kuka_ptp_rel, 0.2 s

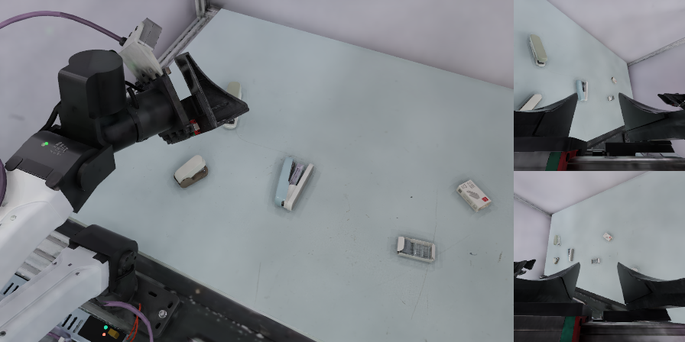R joints -17 60 67 -45 -35 9, 285 -290 295, 80 35 -49, 10 -88 -47, 77. L joints 3 31 30 -15 20 -40, 249 237 232, 92 -31 -25, -5 -71 70, 82. Camera -120 -2 704, 52 25 -82, 44 -90 0

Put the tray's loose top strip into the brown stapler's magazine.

R: PTP_REL {A1 5.36, A2 1.48, A3 -0.40, A4 -1.37, A5 5.43, A6 0.13}
R: GRIP(70.5)
L: PTP_REL {A1 2.67, A2 4.11, A3 2.32, A4 -3.92, A5 3.89, A6 5.90}
